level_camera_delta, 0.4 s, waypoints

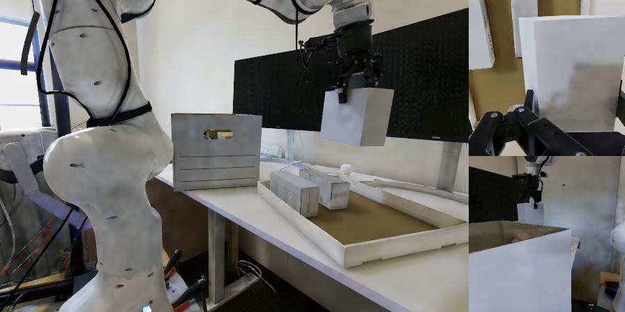R 315 -38 601, 19 98 6, 95 -20 24, 81. Camera 267, 0 19 98, 100 -1 0

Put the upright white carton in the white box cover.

R579596426499496499463
